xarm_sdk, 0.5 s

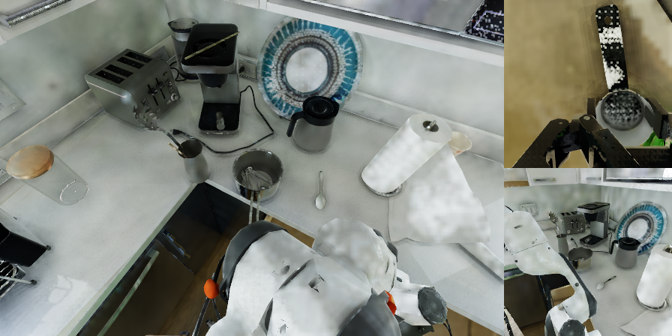R 268 -401 -140, 12 4 -99, -35 94 0, 52. Camera 175 -42 763, 56 3 -83, 4 -100 0
arm.set_servo_cartesian([268.3, -401.1, -140.3, -179.8, 7.1, -159.4])
arm.set_gripper_position(509)

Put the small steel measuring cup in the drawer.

arm.set_servo_cartesian([267.6, -401.0, -140.0, -179.8, 7.1, -159.4])
arm.set_gripper_position(658)
